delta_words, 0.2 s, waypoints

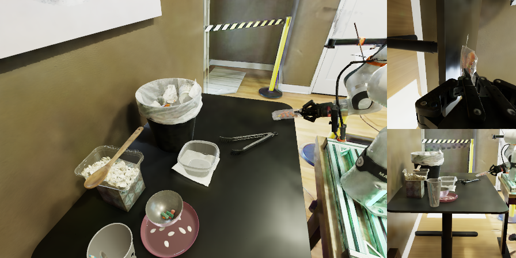R 548 598 911, -88 33 33, -32 -94 10, 8. Camera 642, -2 60 80, 100 4 0

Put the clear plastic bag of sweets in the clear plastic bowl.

R left 4 up 16 near 2 tipleft 1 close 8
